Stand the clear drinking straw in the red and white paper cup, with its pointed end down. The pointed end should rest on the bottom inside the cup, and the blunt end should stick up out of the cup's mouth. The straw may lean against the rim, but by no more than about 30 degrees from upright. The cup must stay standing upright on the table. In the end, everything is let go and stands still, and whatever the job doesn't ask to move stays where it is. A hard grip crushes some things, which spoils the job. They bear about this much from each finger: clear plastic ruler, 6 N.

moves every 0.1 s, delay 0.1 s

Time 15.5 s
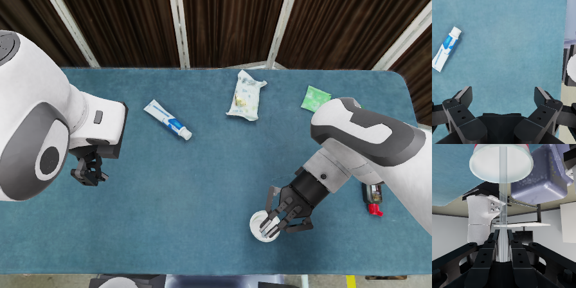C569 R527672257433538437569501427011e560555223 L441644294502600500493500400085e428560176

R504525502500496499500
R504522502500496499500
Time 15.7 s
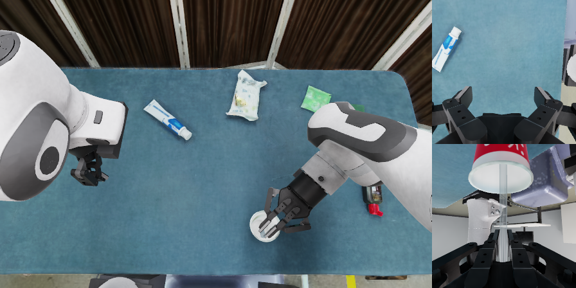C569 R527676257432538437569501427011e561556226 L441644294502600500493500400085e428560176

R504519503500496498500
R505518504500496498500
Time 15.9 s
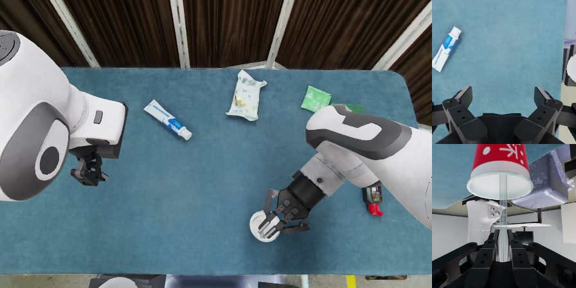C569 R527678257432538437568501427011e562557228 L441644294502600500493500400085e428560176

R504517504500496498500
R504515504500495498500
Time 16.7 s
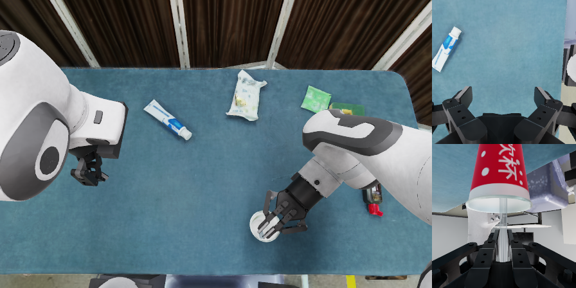C569 R527683257432538437568501427011e563558232 L441644294502600500493500400085e428560176

R504507504500495498500
R503507504500495499500
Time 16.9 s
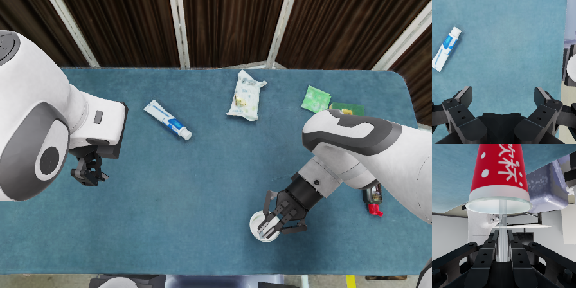C569 R527683257432538437568501427011e563558232 L441644294502600500493500400085e428560176

R503507503500496499500
R501506503500496499500
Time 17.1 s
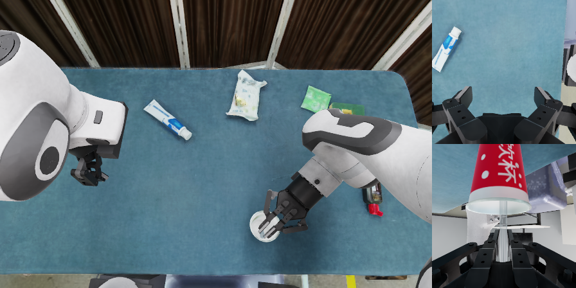C569 R528683258433539436569501428011e563559233 L441644294502600500493500400085e428560176

R500505502
R499503501
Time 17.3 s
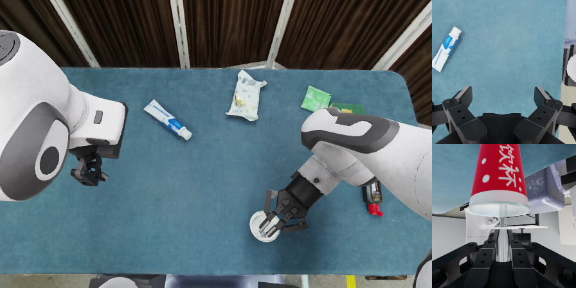C569 R528684258435539435571500429011e564559234 L441644294502600500493500400085e428560176

hold
hold
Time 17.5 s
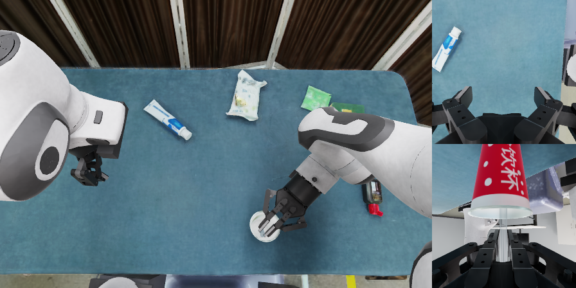C569 R528685258436538434572500430011e564560235 L441644294502600500493500400085e428560176

hold
hold
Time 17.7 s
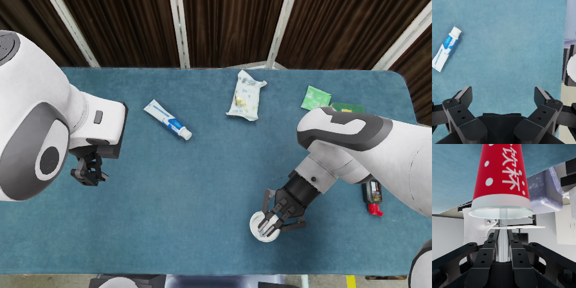C569 R528685258436539434572500430011e563560235 L441644294502600500493500400085e428560176

R501499500500501499540
R501499500500501499540
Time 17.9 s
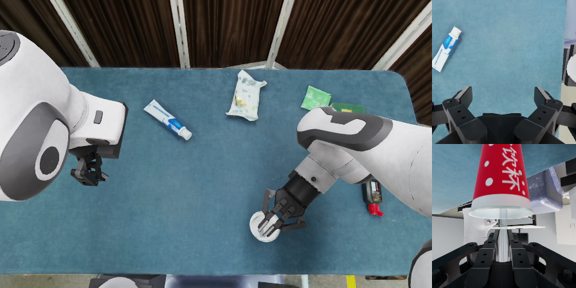C569 R528685258436539434572500430017e563560235 L441644294502600500493500400085e428560176

R505496504500501499540
R509492507500501500537
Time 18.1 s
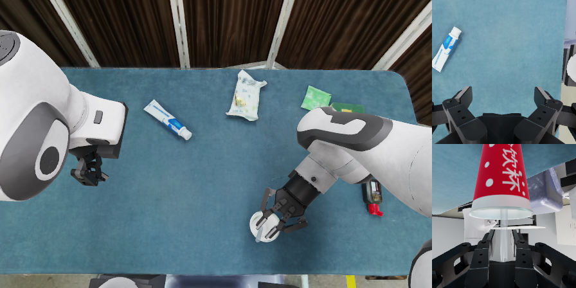C569 R528685258436539434572500430035e563560235 L441644294502600500493500400085e428560176

R517481516499501500525
R524471524499501500514
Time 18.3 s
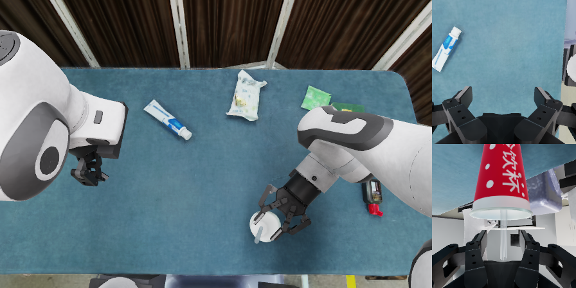C569 R529685260436540434572501431057e564560235 L441644294502600500493500400085e428560176

R530456530
R533446533
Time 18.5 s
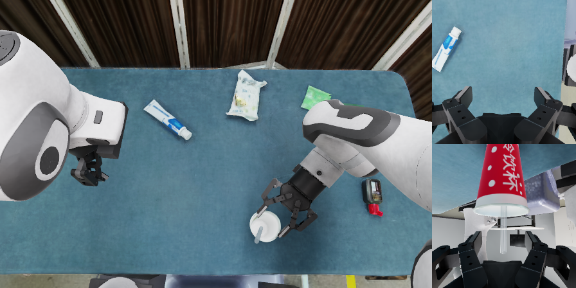C569 R533681264436539434573501431060e565560235 L441644294502600500493500400085e428560176

R530444529
R525446523
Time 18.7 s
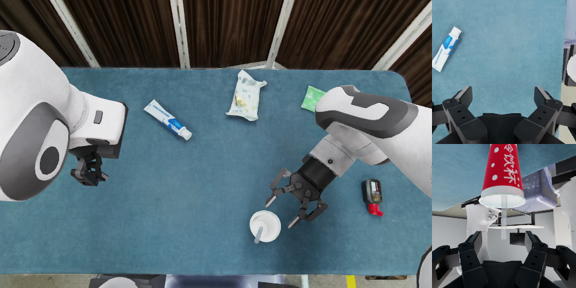C569 R538673269436539434572501431060e565559234 L441644294502600500493500400085e428560176

R516458514
R509469507
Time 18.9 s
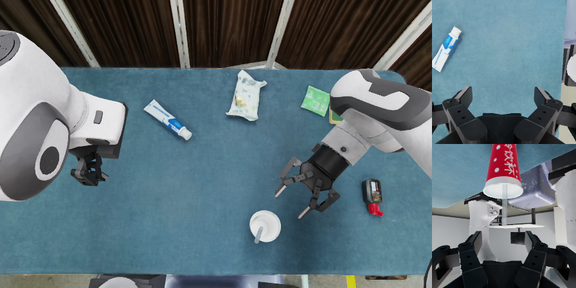C569 R542667273436540435572502430060e566559232 L441644294502600500493500400085e428560176

R504481501
R501488497
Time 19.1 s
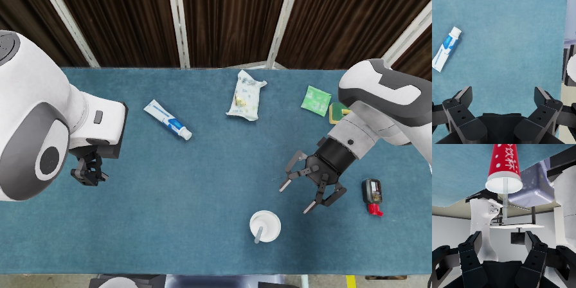C569 R543664274436540435572502430060e566558231 L441644294502600500493500400085e428560176

R501491495497501500500
R500492495497501500500
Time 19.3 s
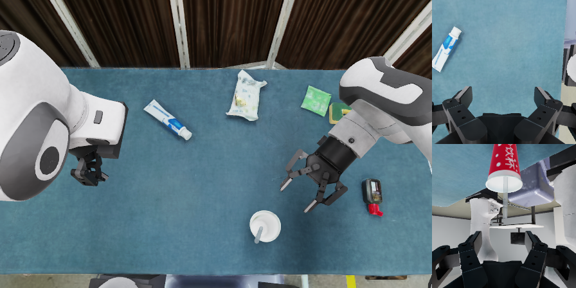C569 R543664274436540434572501431060e566558231 L441644294502600500493500400085e428560176

R500492496
R500492496
R501493497
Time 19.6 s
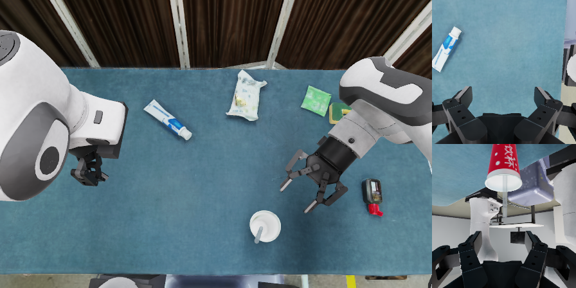C569 R542664273436539434572500431060e566558231 L441644294502600500493500400085e428560176

R501494498
R501496499
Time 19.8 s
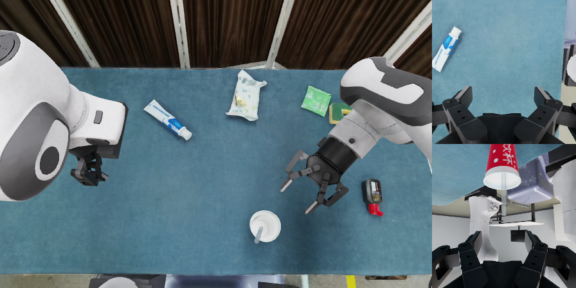C569 R543663273436538434572500430060e566558231 L441644294502600500493500400085e428560176

R500497500
hold
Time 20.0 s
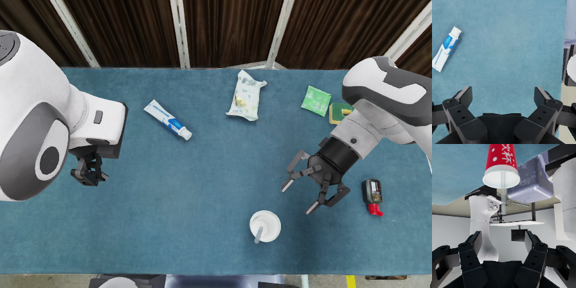C569 R543662273435538434571500430060e566558230 L441644294502600500493500400085e428560176

hold
hold
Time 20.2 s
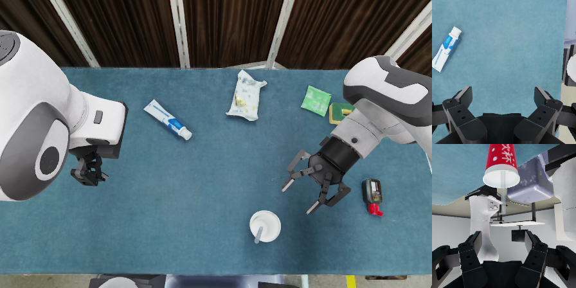C569 R543662273435539434571500430060e566558230 L441644294502600500493500400085e428560176

R498501499
R498501499
R498501499
R498501499
R498501499
R498501499
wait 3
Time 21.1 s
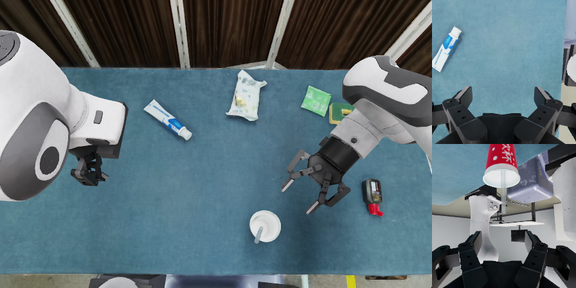C569 R543662273436538434572500430060e566558230 L441644294502600500493500400085e428560176

hold
hold
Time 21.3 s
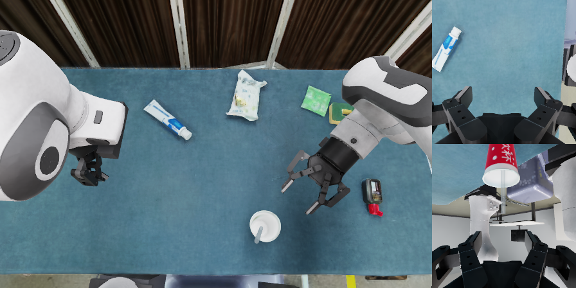C569 R543662272436538434572500430060e566558230 L441644294502600500493500400085e428560176

hold
hold
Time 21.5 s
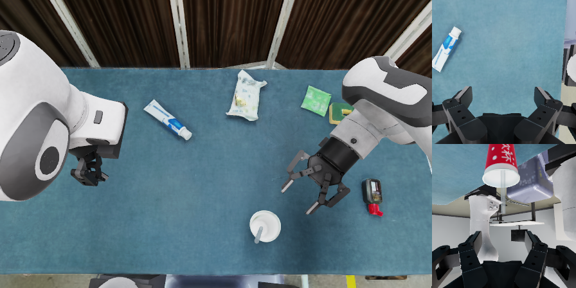C569 R543662272436538434572500430060e566558230 L441644294502600500493500400085e428560176

hold
hold
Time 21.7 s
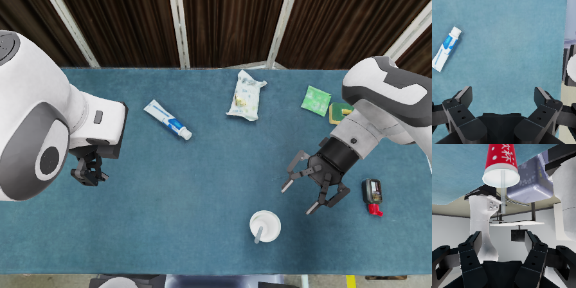C569 R543662272436538434572500430060e566558230 L441644294502600500493500400085e428560176

hold
hold
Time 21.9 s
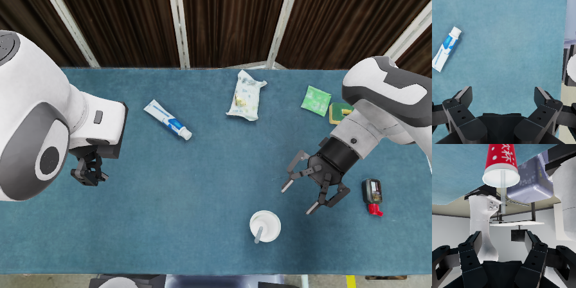C569 R543662272436538434572500430060e566558230 L441644294502600500493500400085e428560176

hold
hold
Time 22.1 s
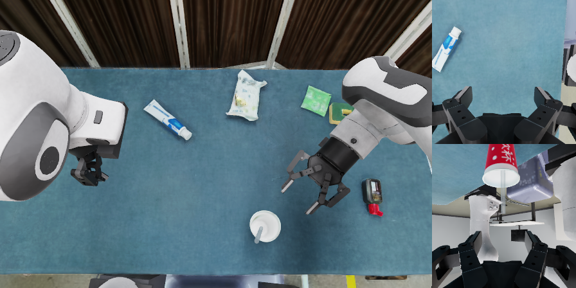C569 R543662272436538434572500430060e566558230 L441644294502600500493500400085e428560176

hold
hold
